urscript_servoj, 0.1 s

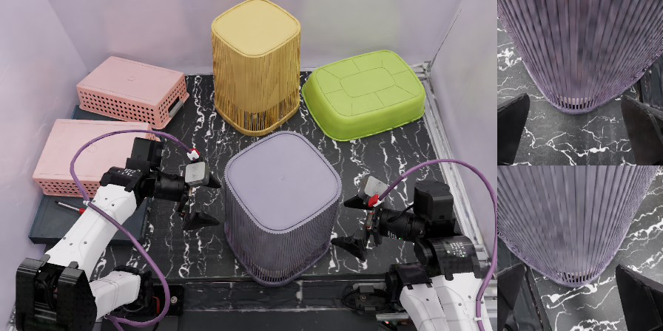R joints 4 22 30 -45 -56 -32, 130 -164 178, 38 86 -35, 91 -40 1, 92. L joints -13 64 43 -39 64 56, 187 117 167, 1 -93 -38, -100 -2 3, 92. Camera -193 23 952, 52 2 -85, -1 -100 -3
servoj([0.0667, 0.3890, 0.5173, -0.7779, -0.9791, -0.5569]) # right
rq_move(0) # right
servoj([-0.2314, 1.1232, 0.7560, -0.6887, 1.1249, 0.9771]) # left
rq_move(0) # left

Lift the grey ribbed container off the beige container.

servoj([0.2040, 0.3498, 0.4395, -0.5577, -0.8501, -0.3426]) # right
rq_move(1) # right
servoj([-0.2979, 1.0967, 0.6822, -0.3625, 1.1243, 0.7079]) # left
